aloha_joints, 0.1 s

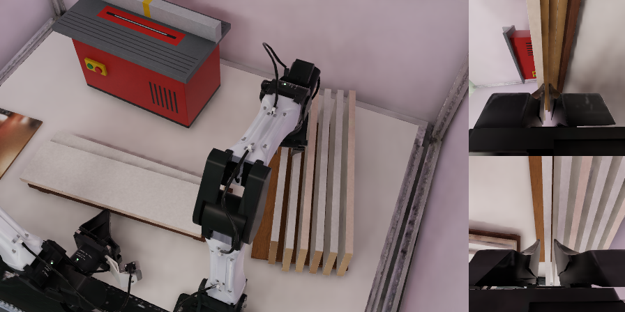R joints -6 96 83 -52 -6 -14, 372 -332 149, 42 7 -90, 18 -98 1, 26. L joints -99 113 46 5 -81 27, 121 -5 70, 96 -23 -14, -14 -1 -99, 5. Camera -309 -439 1073, 55 18 -82, 31 -95 0
[-1.731, 1.975, 0.800, 0.093, -1.405, 0.464, 0.06, -0.103, 1.682, 1.446, -0.909, -0.109, -0.245, 0.31]

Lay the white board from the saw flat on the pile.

[-1.716, 1.968, 0.799, 0.181, -1.395, 0.577, 0.07, -0.103, 1.682, 1.446, -0.909, -0.109, -0.245, 0.30]
